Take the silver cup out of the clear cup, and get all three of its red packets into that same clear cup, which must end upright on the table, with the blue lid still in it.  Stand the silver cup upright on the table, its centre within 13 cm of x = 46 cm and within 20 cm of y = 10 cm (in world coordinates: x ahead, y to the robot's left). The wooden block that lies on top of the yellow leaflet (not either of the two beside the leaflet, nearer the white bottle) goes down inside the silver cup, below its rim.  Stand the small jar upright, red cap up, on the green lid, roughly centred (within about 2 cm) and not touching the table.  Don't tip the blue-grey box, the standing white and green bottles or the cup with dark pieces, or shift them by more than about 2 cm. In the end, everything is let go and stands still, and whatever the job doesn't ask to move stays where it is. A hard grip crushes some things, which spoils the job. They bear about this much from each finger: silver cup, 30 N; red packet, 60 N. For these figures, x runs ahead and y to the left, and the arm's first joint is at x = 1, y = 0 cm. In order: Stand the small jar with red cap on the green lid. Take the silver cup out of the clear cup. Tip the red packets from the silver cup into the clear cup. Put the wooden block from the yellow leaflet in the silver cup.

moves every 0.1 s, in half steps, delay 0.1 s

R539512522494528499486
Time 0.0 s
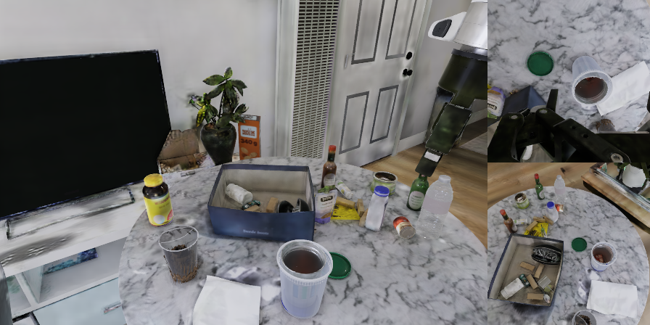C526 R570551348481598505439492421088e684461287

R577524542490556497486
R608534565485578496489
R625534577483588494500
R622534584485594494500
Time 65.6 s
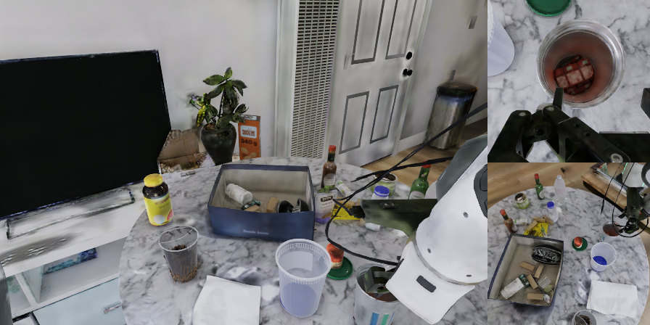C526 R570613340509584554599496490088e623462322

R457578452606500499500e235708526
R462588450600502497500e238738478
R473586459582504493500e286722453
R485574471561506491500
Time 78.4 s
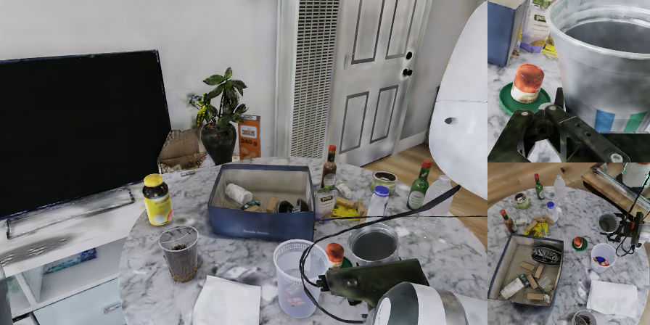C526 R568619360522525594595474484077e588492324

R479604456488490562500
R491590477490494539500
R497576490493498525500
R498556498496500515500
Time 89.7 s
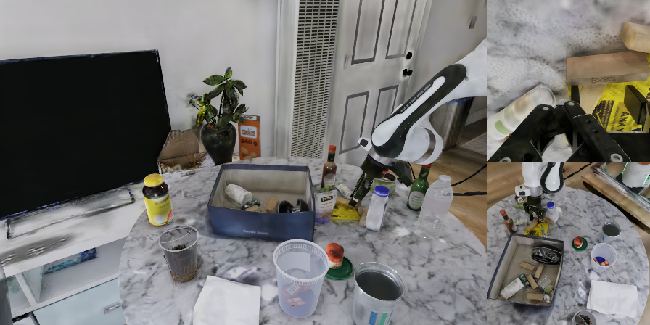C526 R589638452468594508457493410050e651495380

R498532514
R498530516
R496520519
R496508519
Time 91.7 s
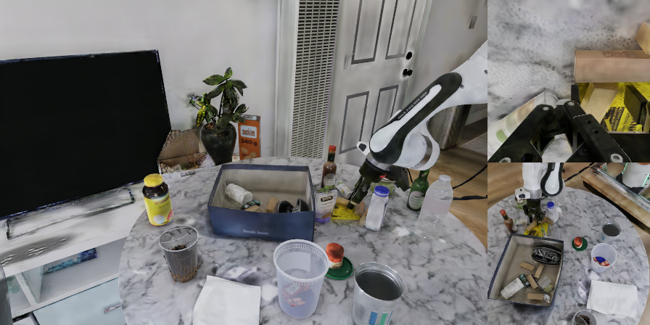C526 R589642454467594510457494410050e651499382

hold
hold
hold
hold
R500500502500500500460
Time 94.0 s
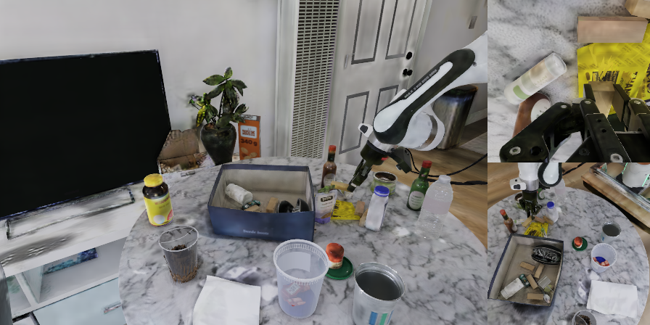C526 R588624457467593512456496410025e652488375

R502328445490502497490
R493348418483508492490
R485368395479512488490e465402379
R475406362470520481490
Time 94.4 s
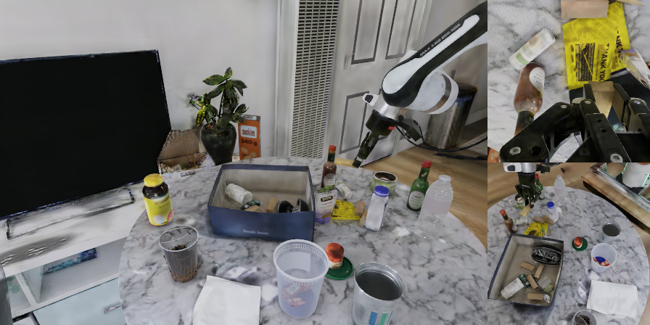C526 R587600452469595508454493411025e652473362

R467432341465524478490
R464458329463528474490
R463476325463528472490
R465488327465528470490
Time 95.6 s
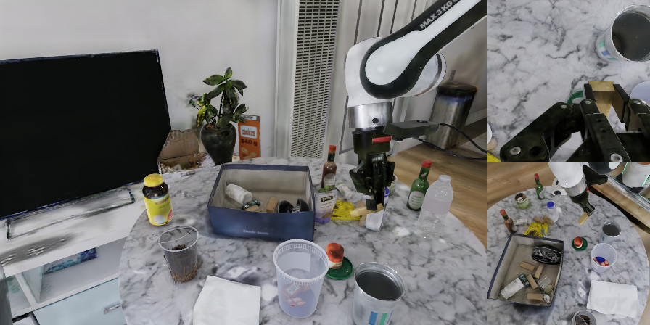C526 R571593377511592463416488447025e637461339

R452518348470522465490
R455516380475518473490
R456510408478514480490e463528534
R462502446481510492490e473522525
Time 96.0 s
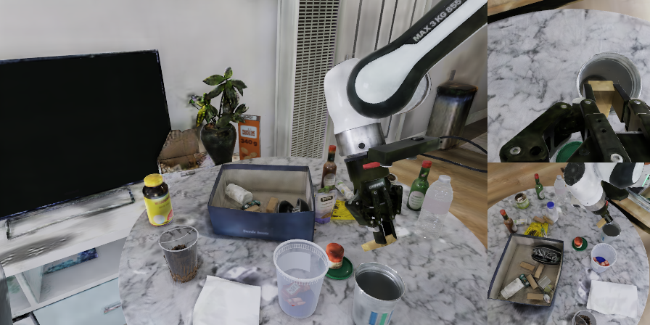C526 R568597355525584452410502457025e632463340

R467494471486508498490
R472490487488504501490
R475488491488504503490
R475488489490502503490
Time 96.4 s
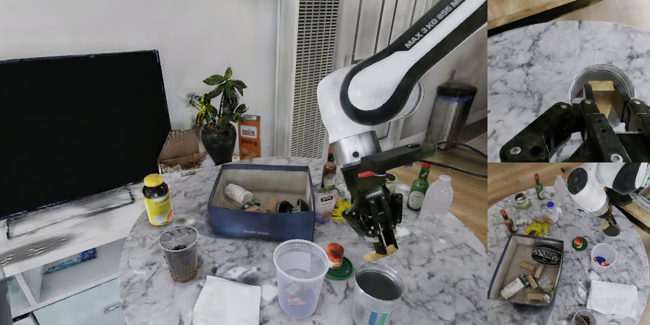C526 R567597353525583450409503459025e630464342

R474490487490502503490
R477492490492500503490
R485496494494500503490
R492498497
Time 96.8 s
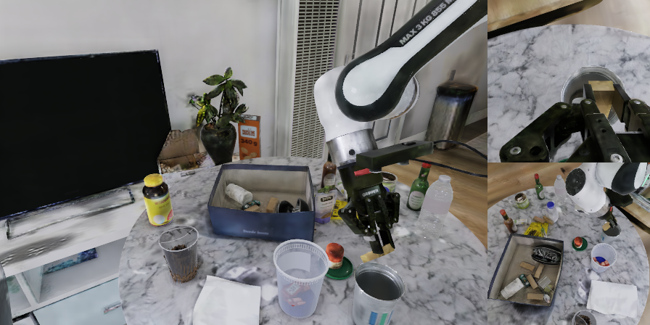C526 R564596351524582447408501460025e630464342

R498500500
hold
hold
hold
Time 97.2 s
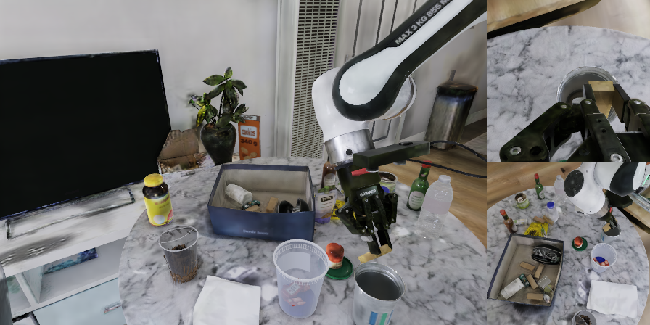C526 R563596351524581446408501460025e629465343

hold
hold
R505522493
R509546487
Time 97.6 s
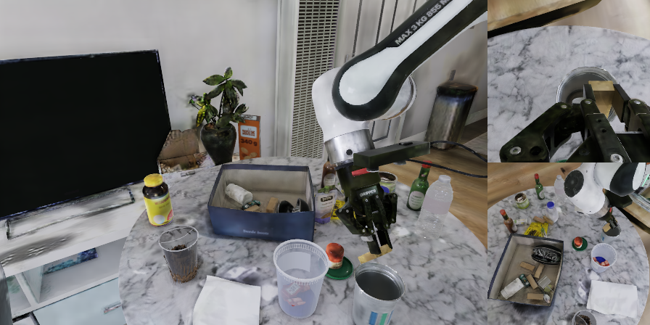C526 R563596351524581446408500460025e629466344

R512568481
R512584479
R512590479
R512588483
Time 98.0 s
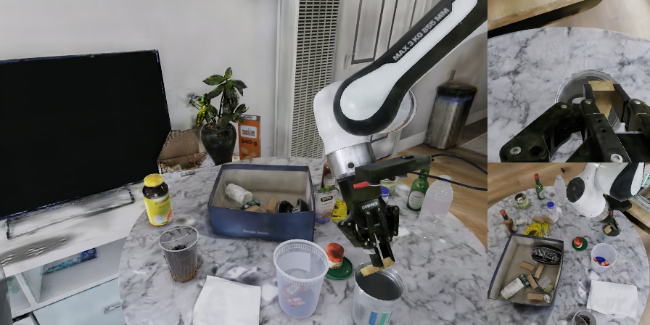C526 R564603348524580444408500460025e628467346

R511580487
R509574489506498501490
R507562491506498501490
R507554493506498501490
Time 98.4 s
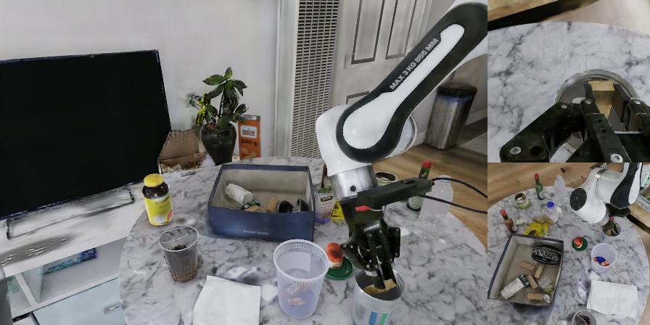C526 R566613345524579444408499460025e625471351

R506540497508500501490
R504532500508500501490
R504522504508498499490
R502518504508498499490
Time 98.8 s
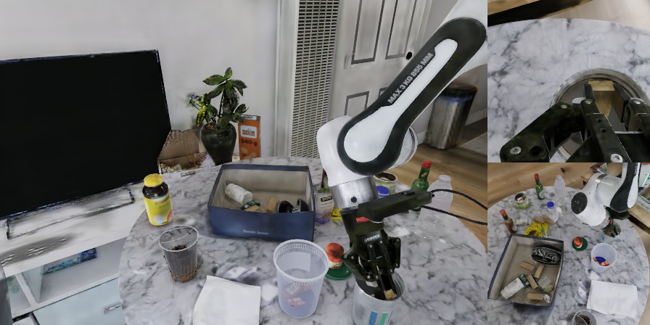C526 R566618343523579443408499460025e624474353

R503514506508498499490
R501514506508500501490
R501512506508500501490
R501512506508500501490
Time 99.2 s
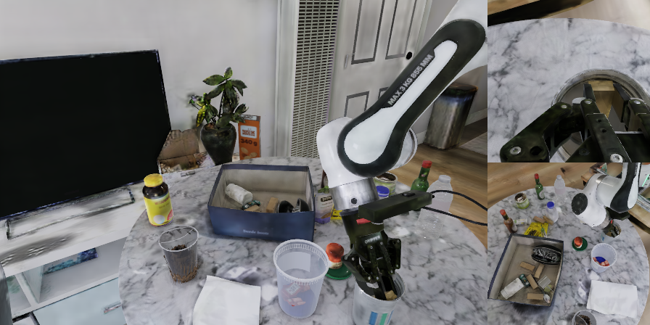C526 R566618343524579443408499460025e623474353

R502510504508500499490
R502508500
R502504498
hold
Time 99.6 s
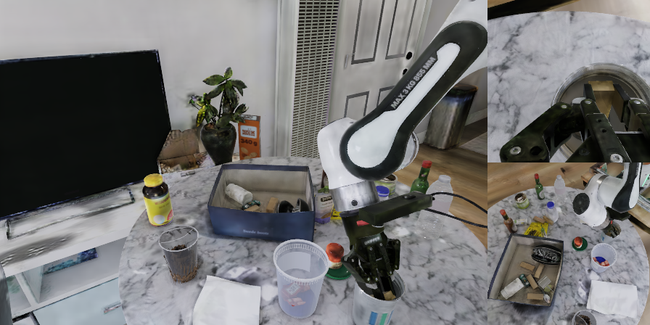C526 R567620344524581446409500459025e623474353

hold
hold
hold
R500498500500500500514
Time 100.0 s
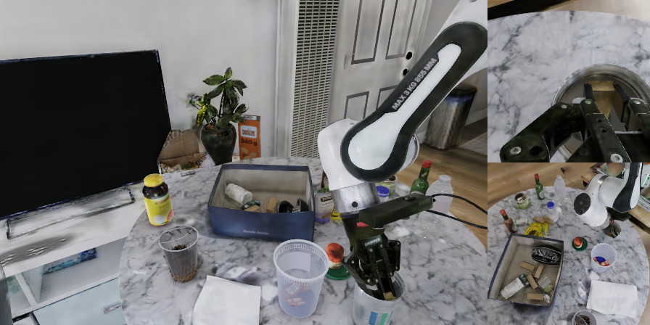C526 R567620344524581446408500460025e623474353

R500498500500500500507
R500498500500500500507
hold
hold
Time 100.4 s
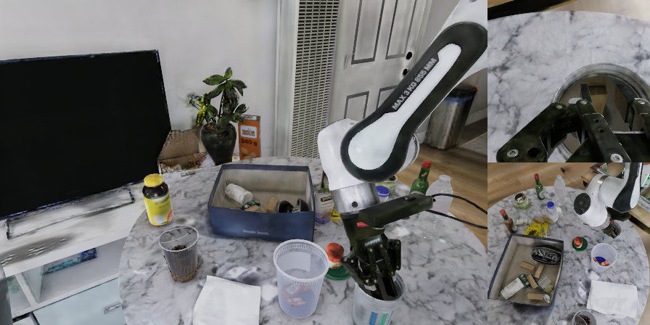C526 R567620344524581446408500460031e623474353

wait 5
R497474508
R494450515
R492424523
R493404525
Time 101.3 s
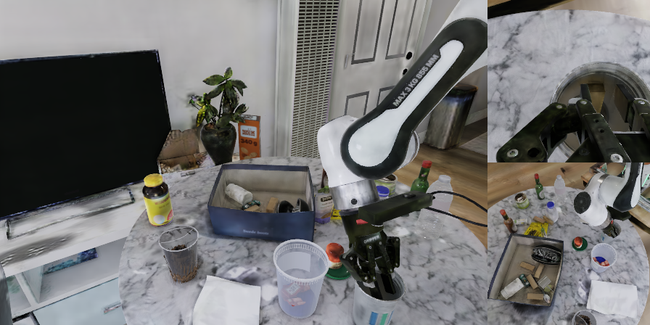C526 R566617346524582448409500459031e625472351

R490386523
R490376519
R491376513494502501540
R493378509492500501540
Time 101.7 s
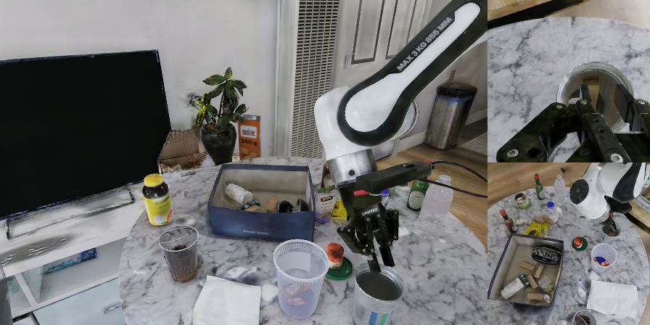C526 R564603350524582449408502460033e628467345

R496400502492500503540
R498420498492498503540
R499450494490498505536
R499470490490498505527
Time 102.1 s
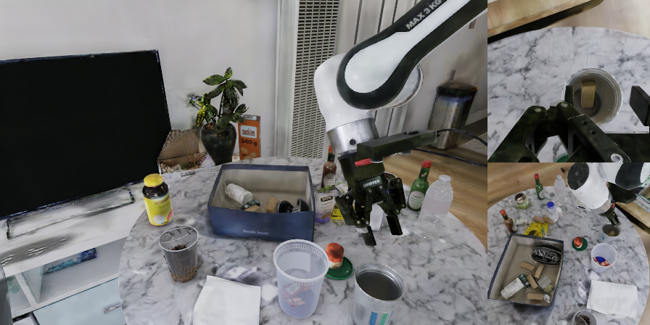C526 R564589352525583450408504461069e631462338

R497482490488498505519
R499486490488498503510
R499488490488498503500
R497488490490498505500
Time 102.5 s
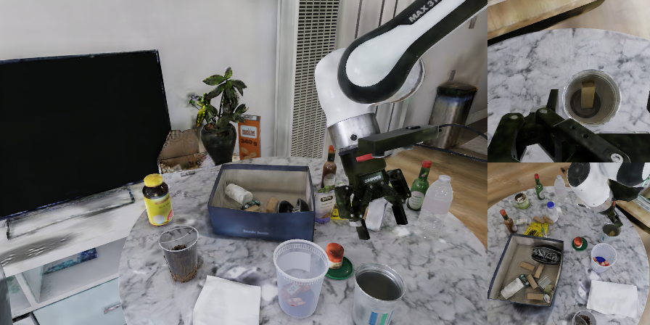C526 R564588351525583449408503461088e632461337

R495490494492498505500
R496492498494498503500
R498494500
R496496500
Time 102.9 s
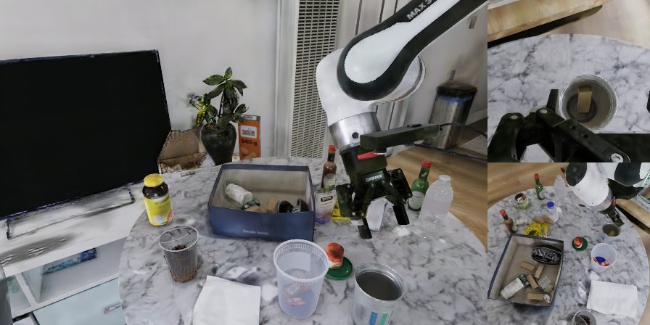C526 R564587350524581447408500460088e632461337

hold
hold
hold
hold
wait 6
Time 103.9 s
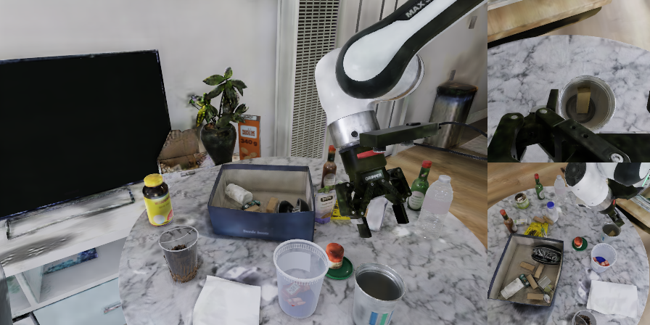C526 R564587350524581446409500459088e632462337

hold
hold
hold
hold
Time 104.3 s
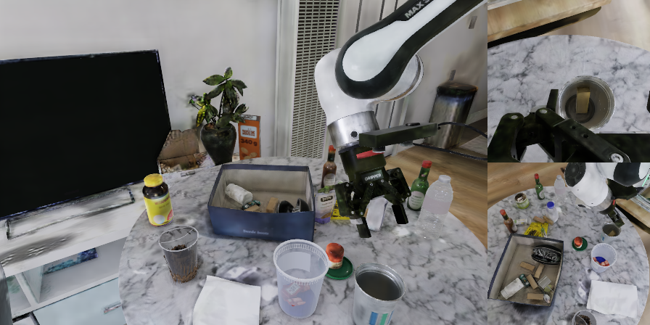C526 R563587350524581446409500459088e632462338

hold
hold
hold
hold
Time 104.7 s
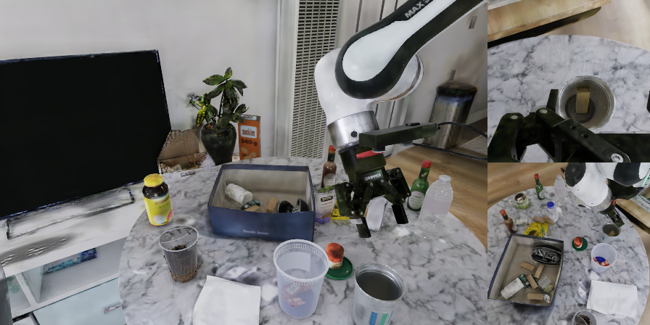C526 R563587350524581446409500459088e632462338

hold
hold
hold
hold
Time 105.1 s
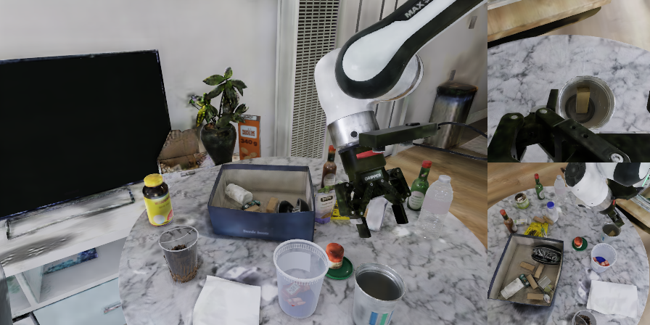C526 R563587350524581446409500459088e632462338

done
